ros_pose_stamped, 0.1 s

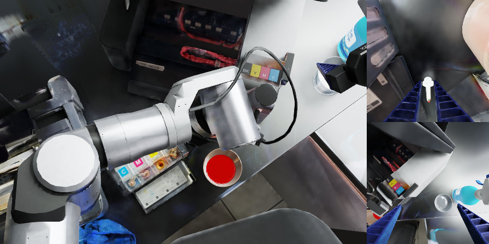R 342 -325 268, 54 14 -83, 25 -97 0, 103. L 348 -73 16, 13 8 -99, -77 63 -5, 24. Camera 171 6 929, 20 -6 -98, -28 -96 0
right_pose: {position: {x: 0.3423, y: -0.3255, z: 0.2681}, orientation: {x: -0.949, y: -0.121, z: -0.288, w: 0.038}}
right_gripper: {position: 0.1034}
left_pose: {position: {x: 0.3476, y: -0.0730, z: 0.0156}, orientation: {x: -0.429, y: 0.900, z: 0.009, w: 0.078}}
left_gripper: {position: 0.0241}

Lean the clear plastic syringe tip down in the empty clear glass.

left_pose: {position: {x: 0.3444, y: -0.0761, z: 0.0147}, orientation: {x: -0.424, y: 0.902, z: 0.009, w: 0.083}}
left_gripper: {position: 0.0253}
